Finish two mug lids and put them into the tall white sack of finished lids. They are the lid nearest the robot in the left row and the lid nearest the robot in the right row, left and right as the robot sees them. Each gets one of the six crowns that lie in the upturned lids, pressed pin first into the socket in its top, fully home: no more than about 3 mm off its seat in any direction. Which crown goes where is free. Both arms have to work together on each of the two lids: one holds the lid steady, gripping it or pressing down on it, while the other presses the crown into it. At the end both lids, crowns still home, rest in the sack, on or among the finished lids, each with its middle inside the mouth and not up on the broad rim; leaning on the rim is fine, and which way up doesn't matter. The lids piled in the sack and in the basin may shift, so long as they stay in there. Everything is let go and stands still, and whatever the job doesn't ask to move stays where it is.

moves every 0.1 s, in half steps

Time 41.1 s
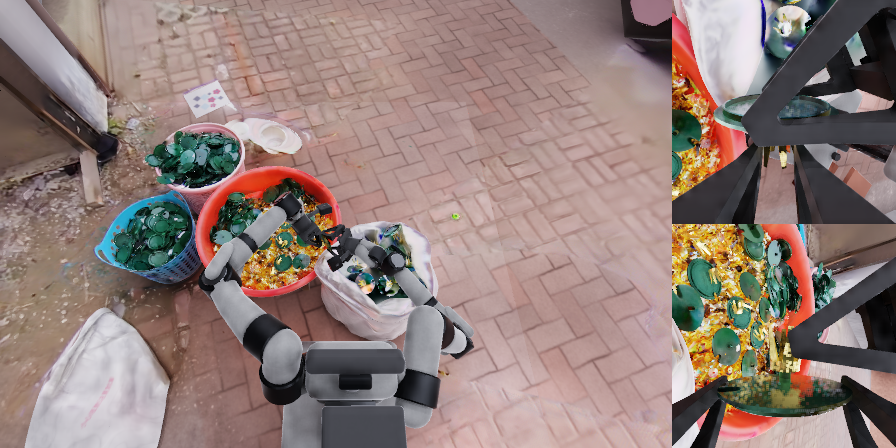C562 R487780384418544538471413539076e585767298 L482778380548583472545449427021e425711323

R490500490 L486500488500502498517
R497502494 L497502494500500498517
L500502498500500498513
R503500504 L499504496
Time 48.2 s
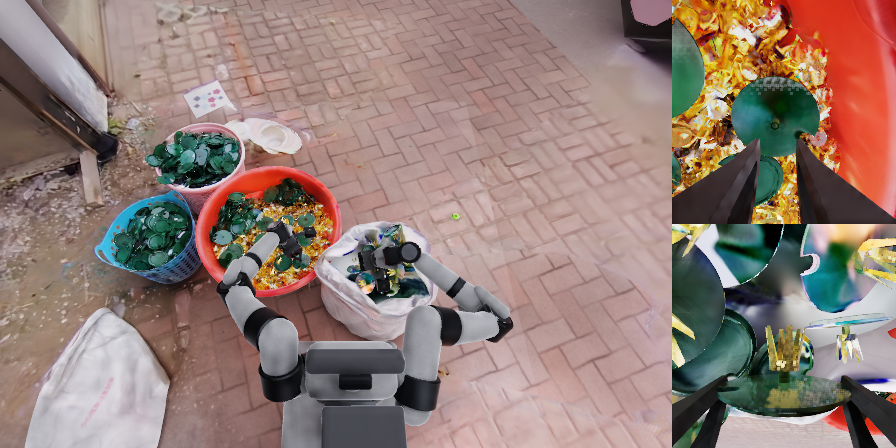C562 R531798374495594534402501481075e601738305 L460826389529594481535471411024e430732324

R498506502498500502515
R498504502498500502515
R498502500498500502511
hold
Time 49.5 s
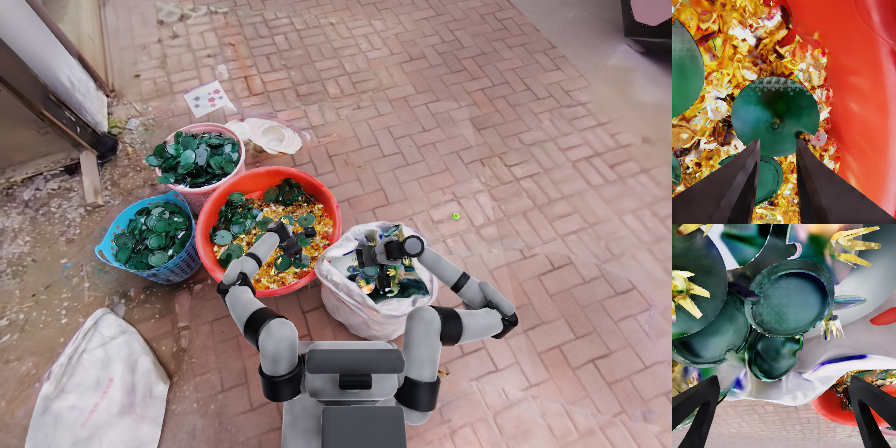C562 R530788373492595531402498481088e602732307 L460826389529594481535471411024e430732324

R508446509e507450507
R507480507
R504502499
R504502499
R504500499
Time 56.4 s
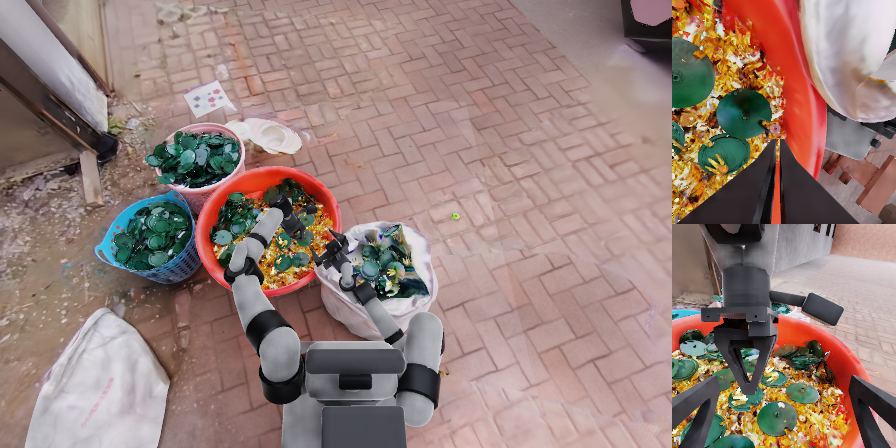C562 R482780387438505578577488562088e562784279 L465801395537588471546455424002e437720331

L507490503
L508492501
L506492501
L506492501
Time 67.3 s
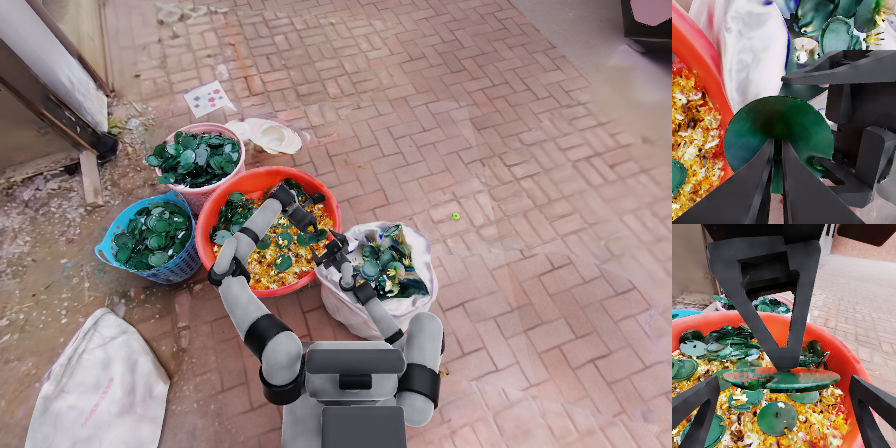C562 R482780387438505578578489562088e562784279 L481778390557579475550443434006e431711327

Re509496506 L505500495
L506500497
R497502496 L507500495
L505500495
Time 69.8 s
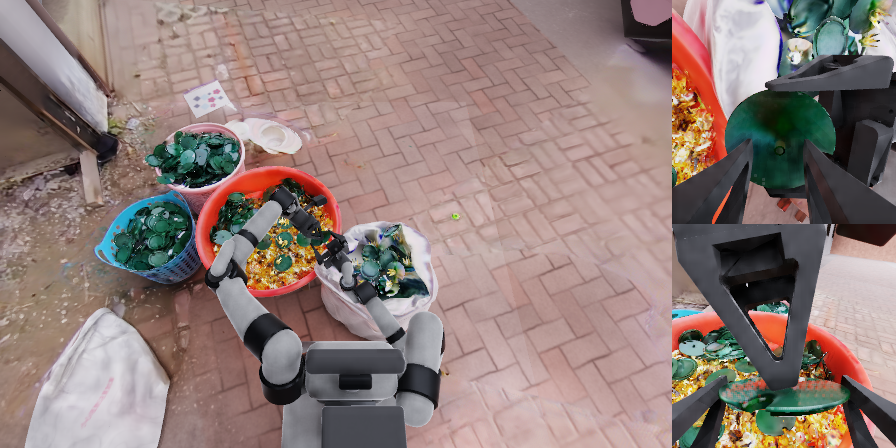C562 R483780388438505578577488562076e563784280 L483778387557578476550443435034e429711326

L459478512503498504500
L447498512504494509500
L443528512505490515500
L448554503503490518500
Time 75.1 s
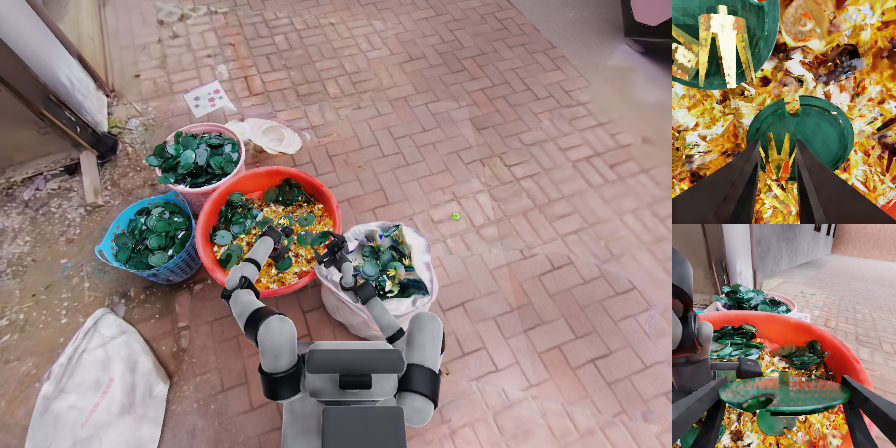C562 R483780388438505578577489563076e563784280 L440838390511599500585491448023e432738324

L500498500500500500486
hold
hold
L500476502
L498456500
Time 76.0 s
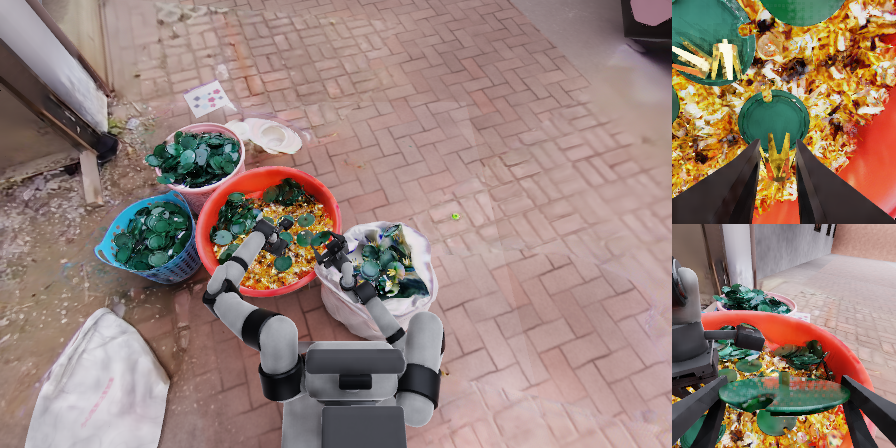C562 R483780388438505578577489563076e563784280 L445820391524597507583483447023e421731318

L513436506519496468490
L516444499519494468490
L518444501518494466490
L518444501519496468490
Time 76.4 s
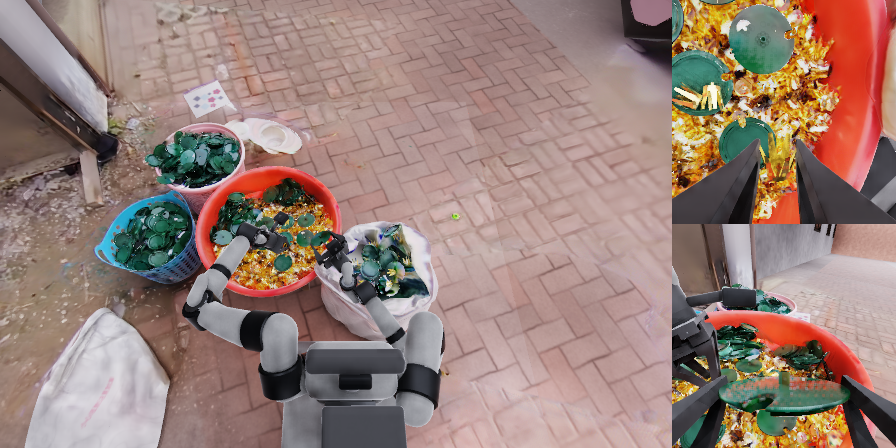C562 R483780388438505578577489563076e563784280 L450807393547586521579471446023e412727309

L518444501519496468490
L524442500518496466490
L522442500516496465490
L523442502516496465490
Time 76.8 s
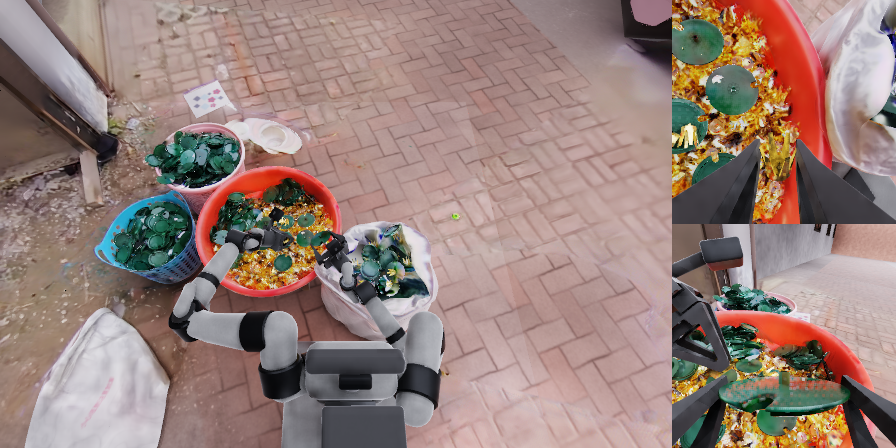C562 R483780388438505578577489563076e563784280 L456796394563570532573461444023e407724303

L523442502518496466490
L527442501518498466490
L524442500518498466490
L525440502518496464490
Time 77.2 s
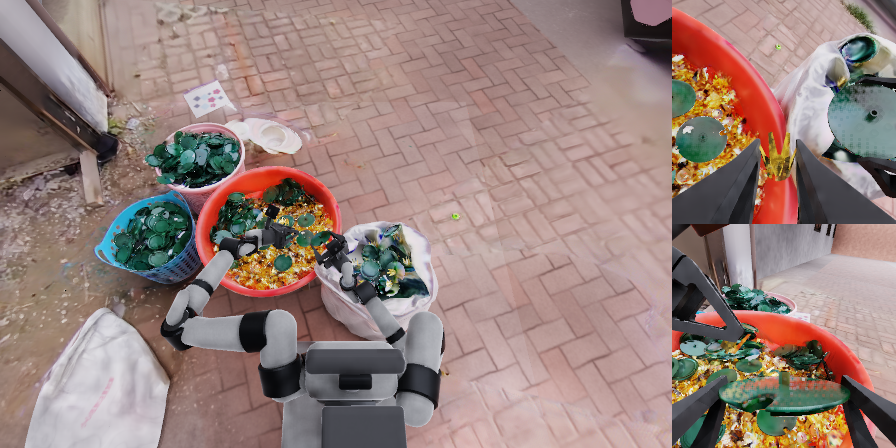C562 R483780388438505578577489563076e563784280 L463781396579544543561451438023e404723297

L525440502518496464490
L525440502518498466490
L527440503518498466490
L527438503518498464490
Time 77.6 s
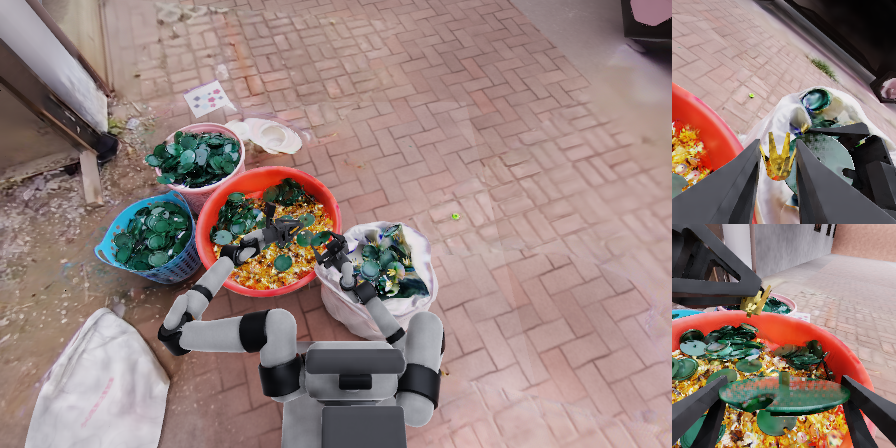C562 R483780388438505578577489563076e563784280 L468770397585520549551446433023e403723294

L527442501516498467490
L525446502517498468490
L526472495512498475490
L523498492507498484490
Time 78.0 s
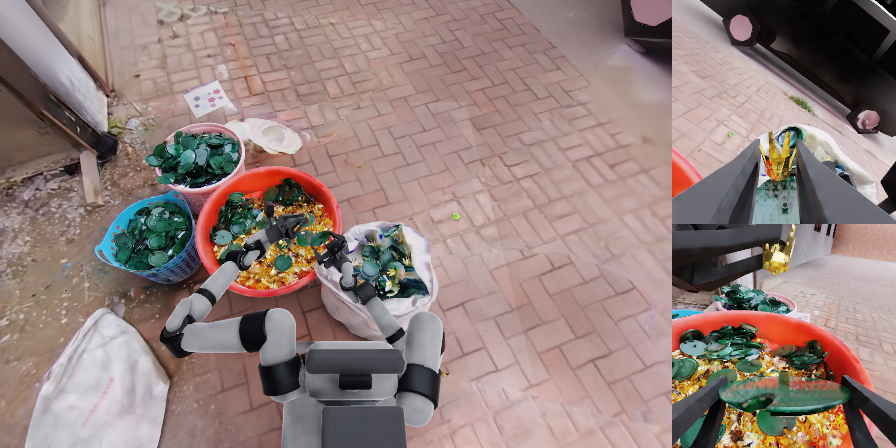C562 R483780388438505578577489563076e563784280 L473759397585495552541445427023e403727294

L517508491502500491490
L511512492
L511512492
L510514490
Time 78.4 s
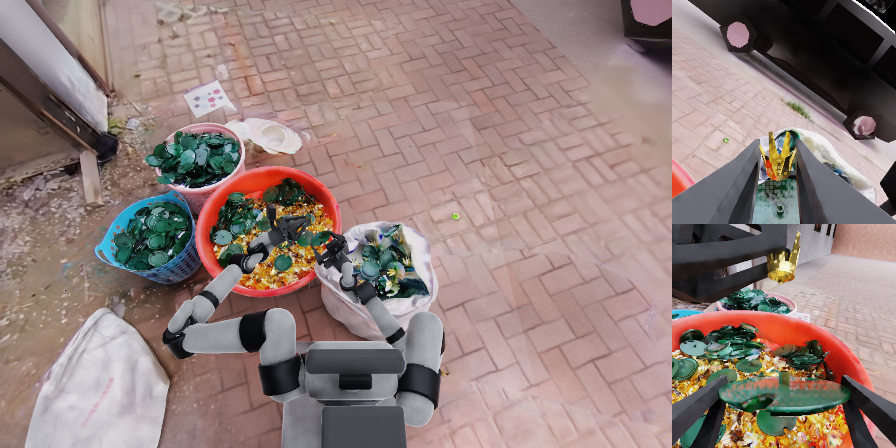C562 R483780388438505578577489563076e563784280 L474760396585493552540445427023e403729293

L510514490
L509514492
L509514492
L509514492
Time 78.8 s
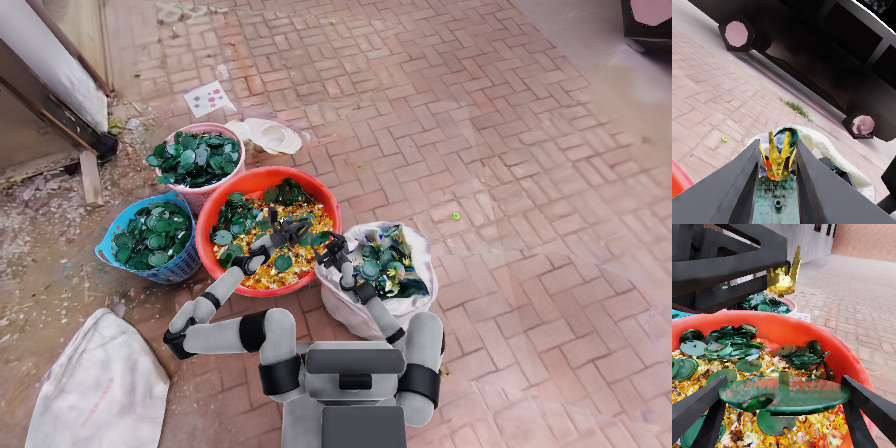C562 R483780388438505578577489563076e563784280 L476762395585492551539444427023e403730293

L505510495
L504506497
L504504497
L504504497
L502504498
L502504498
hold
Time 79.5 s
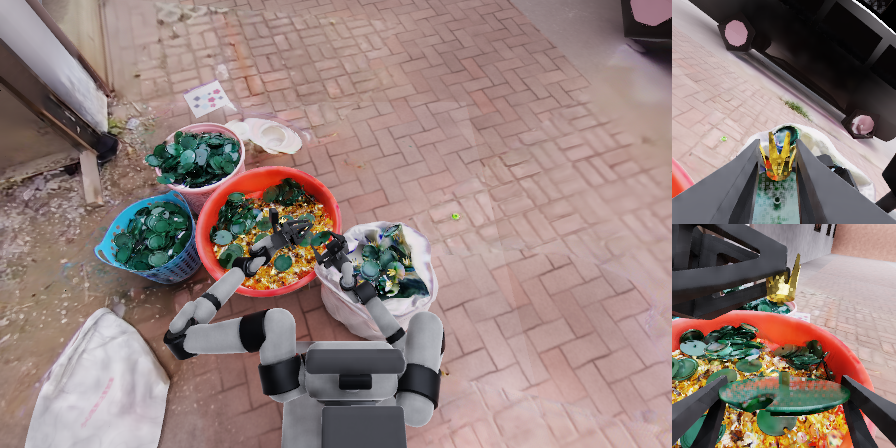C562 R483780388438505578577489563076e563784280 L476763394585492551539444427023e403731293

hold
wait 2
L502504500504496497490
L504506499507494495490
L506510497505496495490
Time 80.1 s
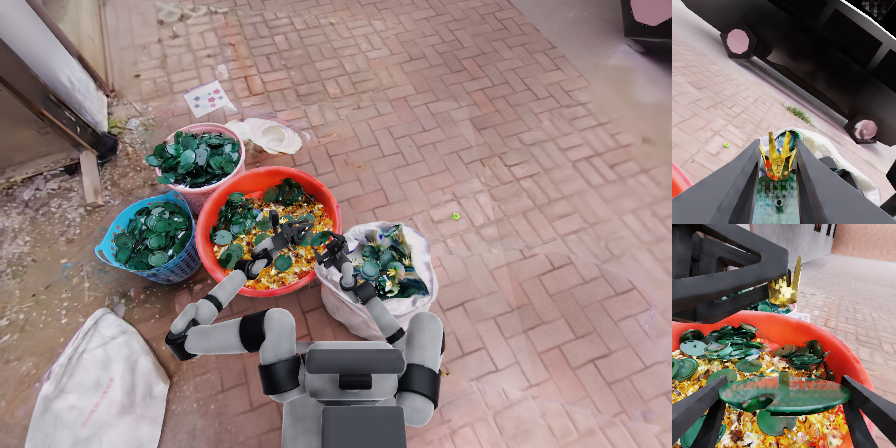C562 R483780388438505578577489563076e563784280 L477764394584489553540446426023e404733293

L504508499504496497490
L504508499
L507514495
L510520490
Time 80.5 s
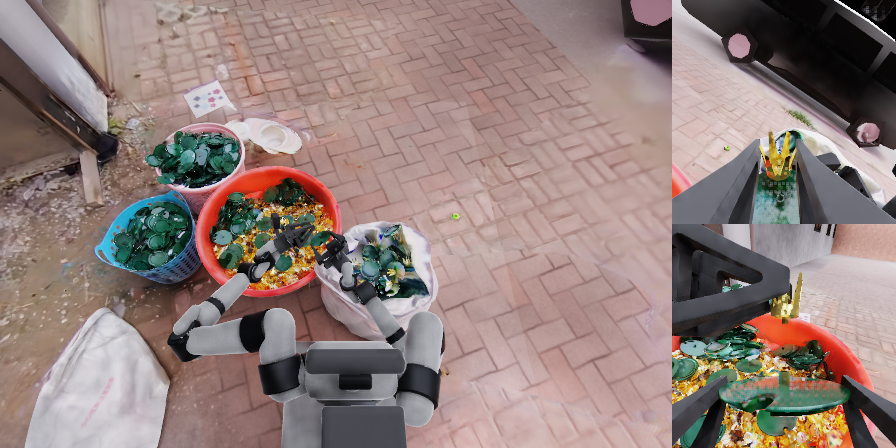C562 R483780388438505578577489563076e563784280 L478766393583488554541447426023e404735292

L508520490
L509518492
L509518492
L510524490
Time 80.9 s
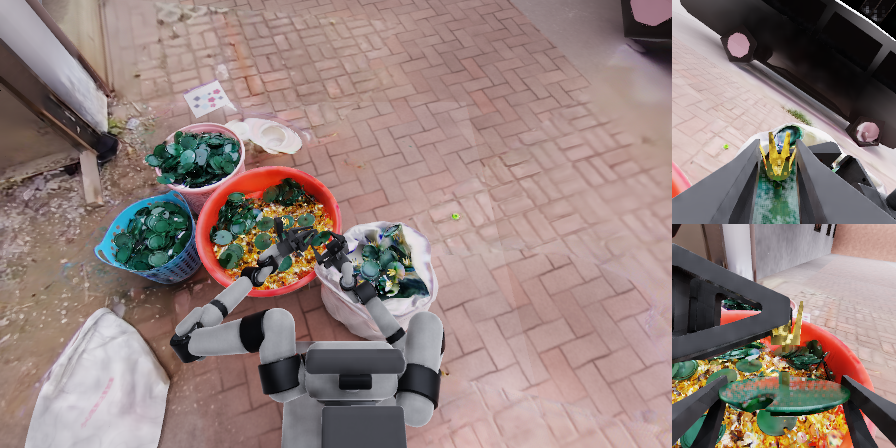C562 R483780388438505578577489563076e563784280 L480769392583487555541447426023e405738292

L512530488
L512526488
L512524488
L512522490
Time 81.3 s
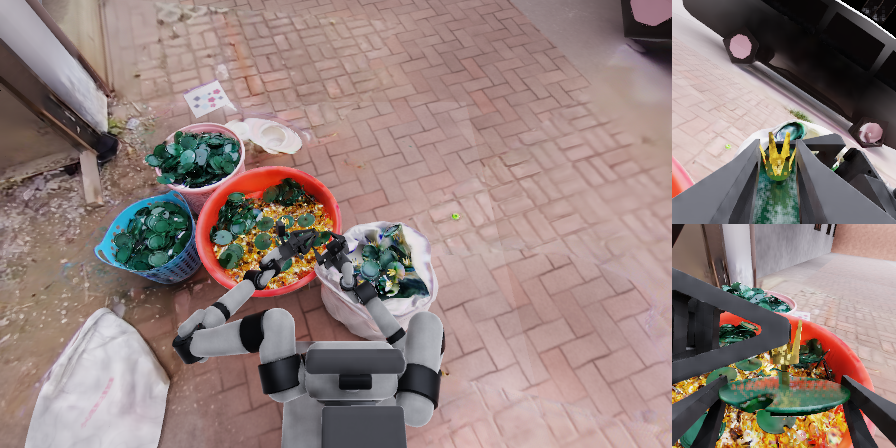C562 R483781388438506578577488562076e564784280 L481772391582487555542448426023e406740291

L514526487
L514528485
R496494499 L515526483
R496492499 L517528483
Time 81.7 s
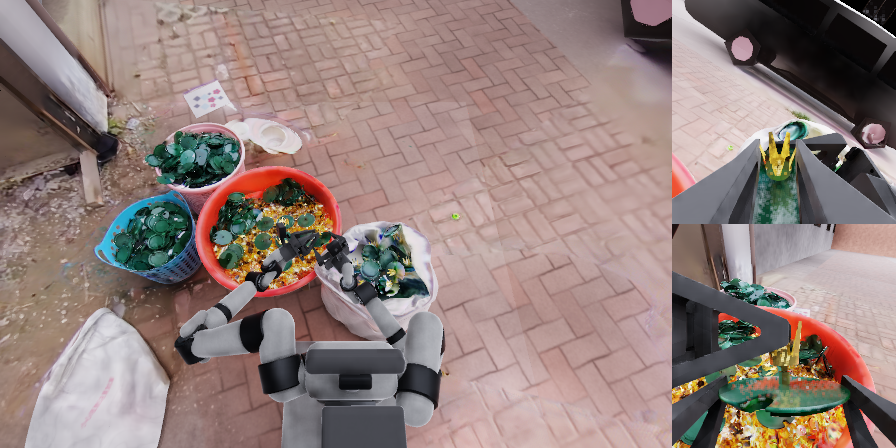C562 R483782387438507578577489562076e564784280 L481774391582486556543448426023e406741291

R496490499 L515526483496504499490
R494488499 L517528481496506499490
R494486501 L515524483496504499490
R494486501 L517522483496506499490
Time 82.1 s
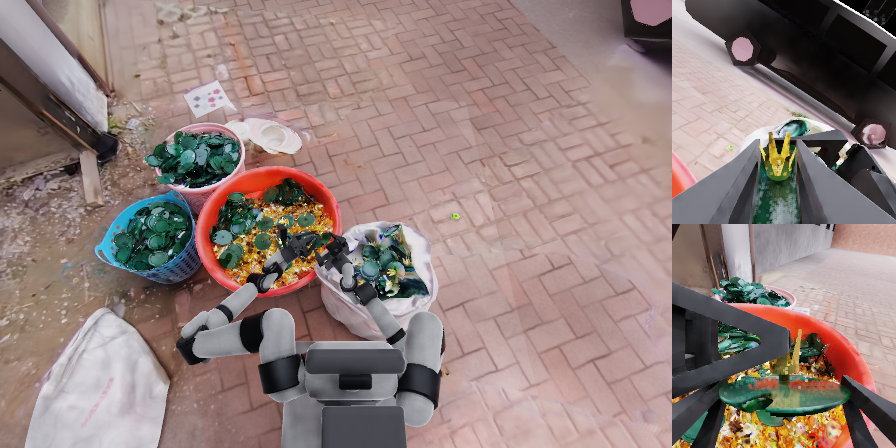C562 R483783387438508578577489562076e564784280 L482775390581486556543448426023e407743291

R494484501 L515522483496506499490
R494484499 L515520483496506499490
R494482499 L515520483496506499490
R494482499 L515520483496506499490
R494482499 L515518483496506499490
R492482499 L513518483494506501490
R492480499 L513518483494506501490
R492480499 L513518483496506499490
R492480499 L508506488496506499490
R492480499 L501496494496506501490
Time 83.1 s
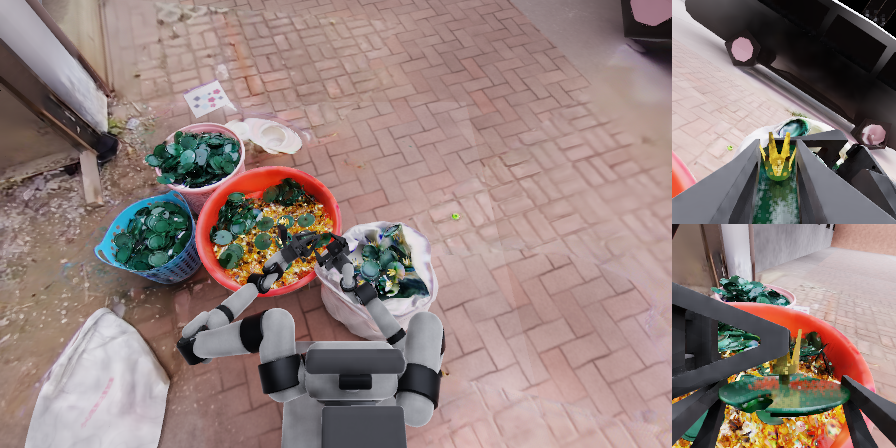C562 R484783387438508578577488562076e564784280 L482776390581486556542448426023e407743291

R492480499 L496486499496506501490
R494482501 L495474505
R496484501 L499480504498504498515
R498494500 L498488502500502498515
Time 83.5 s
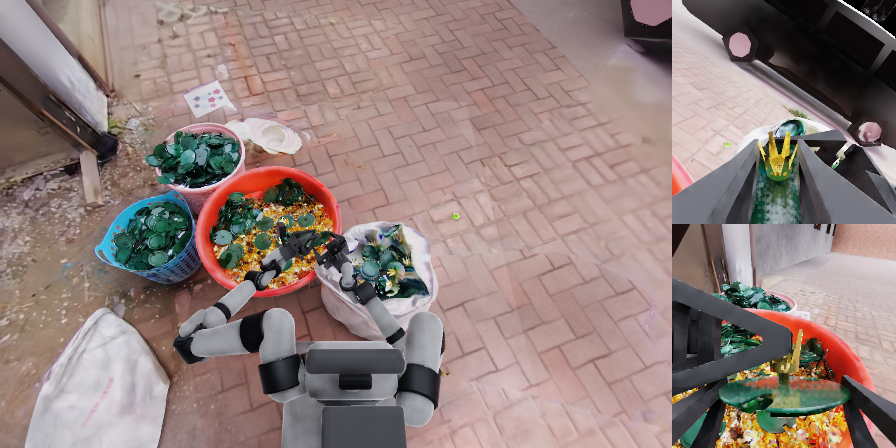C562 R483780387438506578577489563076e564784280 L482773390583487555541447426030e406740292

L498494500500502500512
R502504500 L500496500
R502504500 L500496500
R502504502
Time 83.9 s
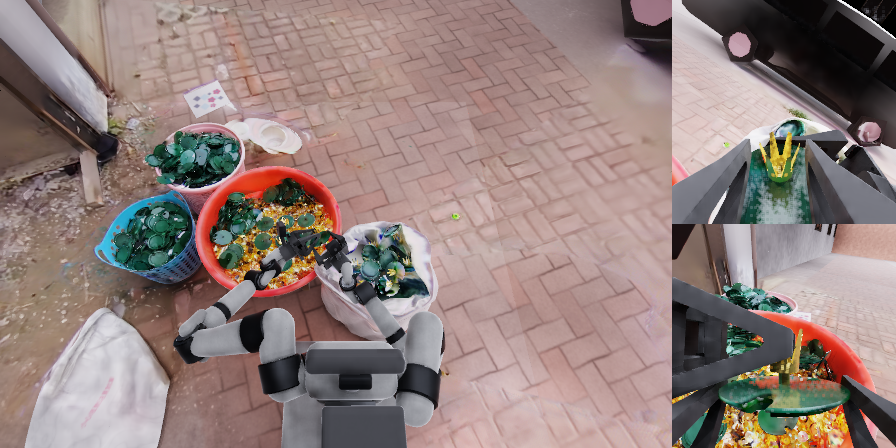C562 R482780387437506578577489563076e563784280 L482773390583487555541447426037e406740291

R502504502
R502504500 L476496492
R502504500 L452494482
R502504502 L436502494
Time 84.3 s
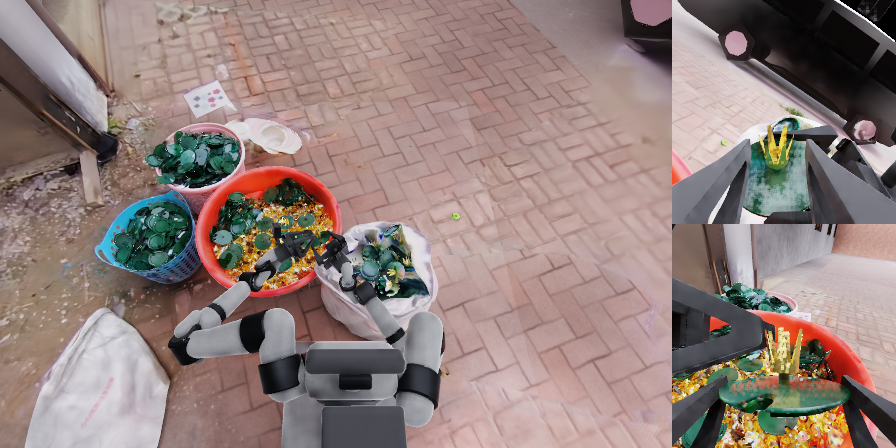C562 R482780387437506578577489563076e563784280 L477772388584487553539446425037e404737290

L436512506
L445524522
L459530530
L476524527
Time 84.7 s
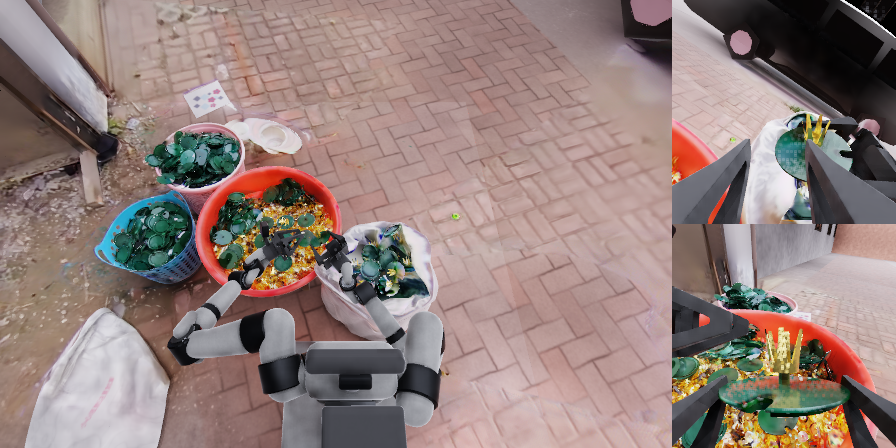C562 R482780387437506578577489563076e563784280 L467776391583488554541447426037e404737290

L488514521
L486512521
L484512521
L491504516
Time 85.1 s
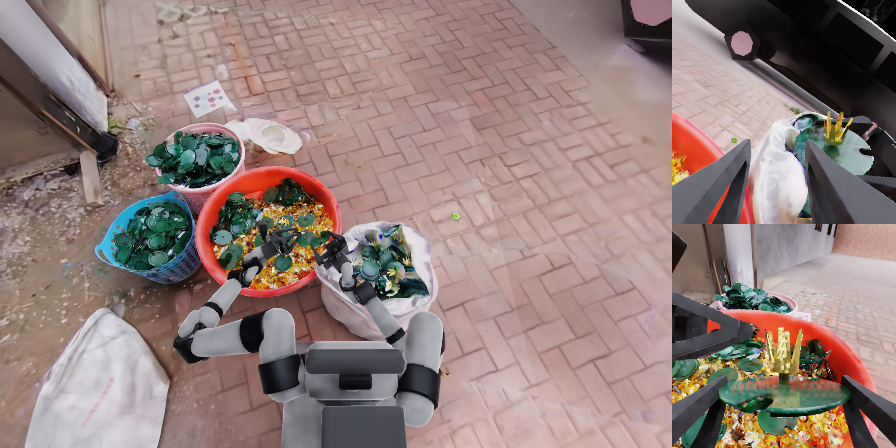C562 R482780387437506578577489563076e563784280 L465780395583487554540445426037e406741292

L492502514
L490504514
L490506514
L492504512
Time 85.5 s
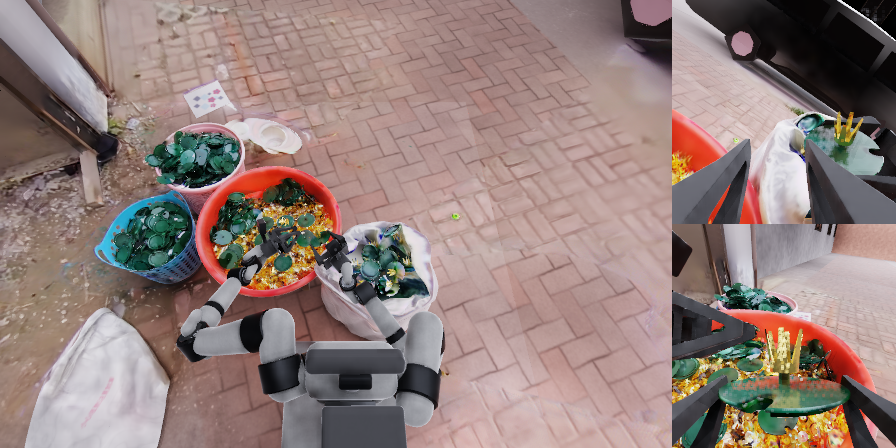C562 R482780387437506578577489563076e563784280 L464781396583487554540445426037e407742293

L492502512
L490504512
L492502512
L495502507
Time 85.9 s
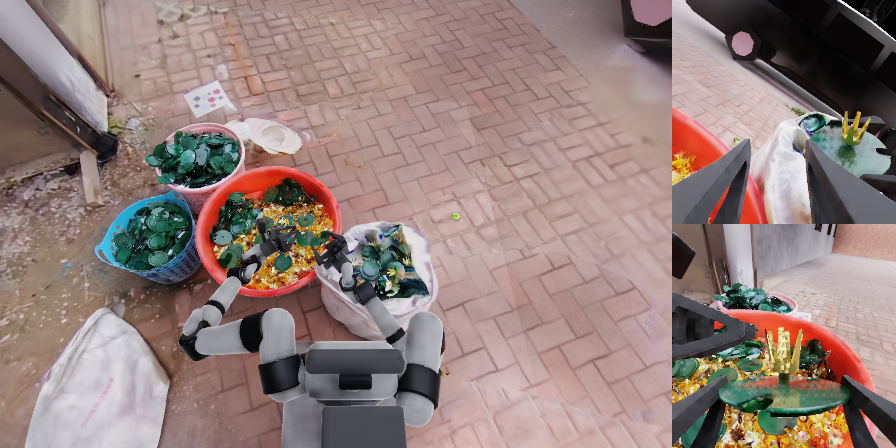C562 R482780387437506578577489563076e563784280 L463782398583487554540446426037e408743294

L495498505
L495498505
L495498505
L495498505
L496498503
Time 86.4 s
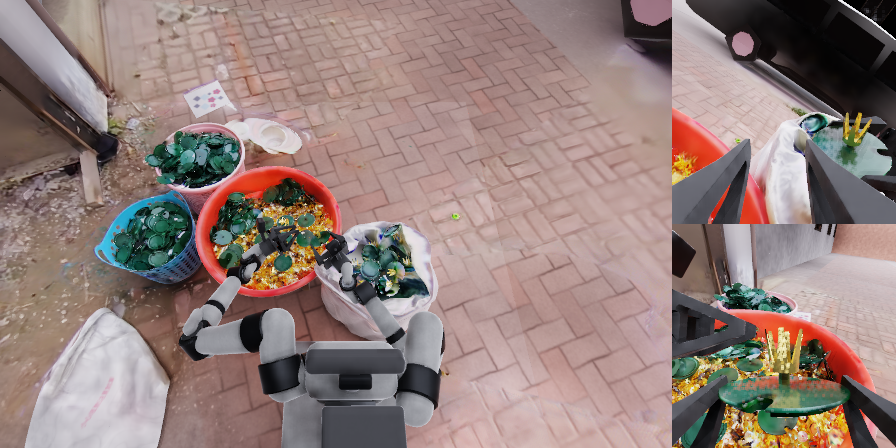C562 R482780387437506578577489563076e564784280 L463782398583487554540446426037e408743294

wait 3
R498494498502498500490e502498502
R487480496510490498490e508496511
R474462493521480494490e516490521
R461444485533468490490e525484534
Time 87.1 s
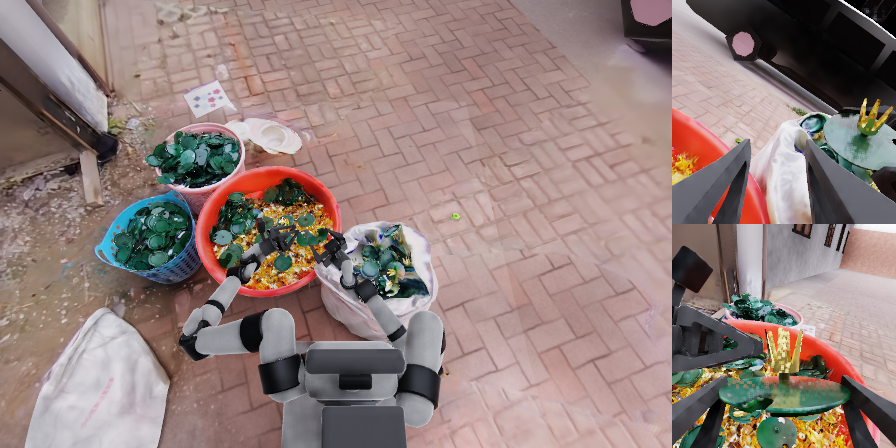C562 R479774387431499572571481568076e566782283 L462782398583487554540446426037e408743294

R450442471540458485490e532478543
R445442453545450478490e538472550
R444450437551442470490e541464556
R449466422556436463490e543456559
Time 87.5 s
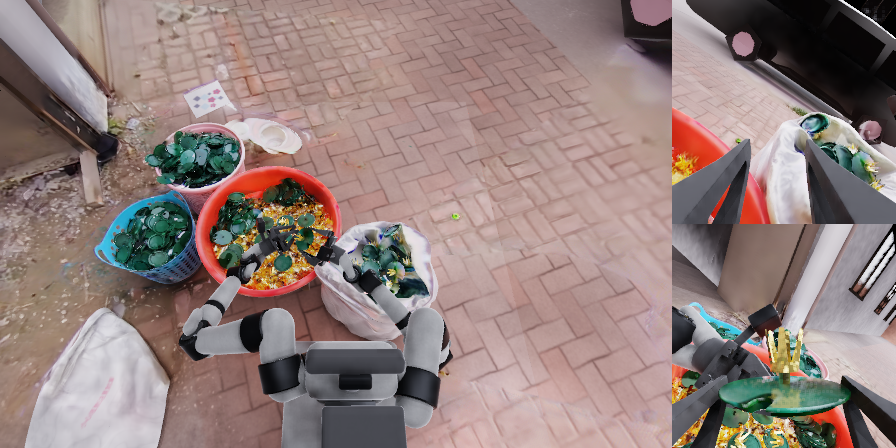C562 R469762376408493539537446576076e573776293 L462782398583487554540446426037e408743294

R463492409556432453490e546448561
R484522403559430444490e548440560
R510550409561432436490e547432558
R540576421560434430490e545426555
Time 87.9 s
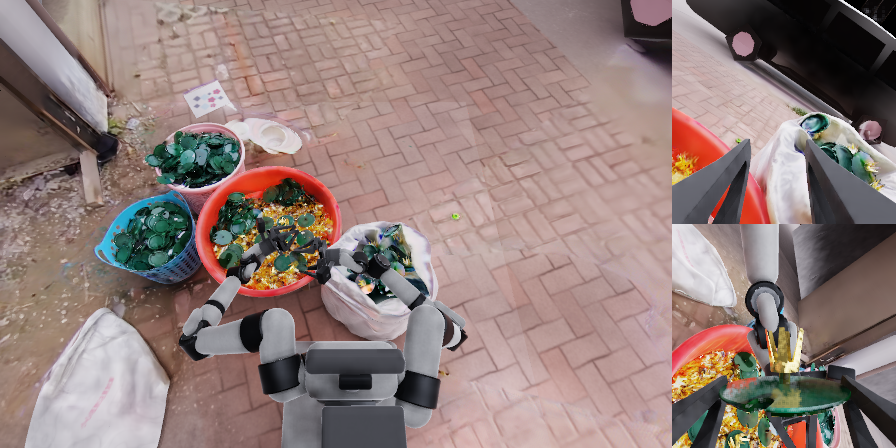C562 R467767357404525493474416548076e582764305 L462782398583487554540446426037e408743294

R572588440559436424490e542422549
R604596469559444420490e539420544
R627590495557450420490e535418536
R644578520553454421490e530420529
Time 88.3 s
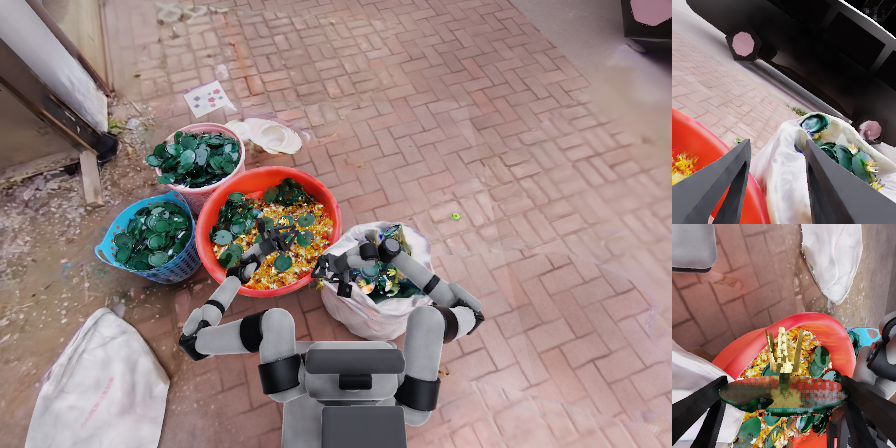C562 R488784351439577481422438494076e589749313 L462782398583487554540446426037e408743294

R652558541549460426490e525424524
R648534552545468433490e521432516
R636516552540474440490e518440511
R613506548531480449490e514450508
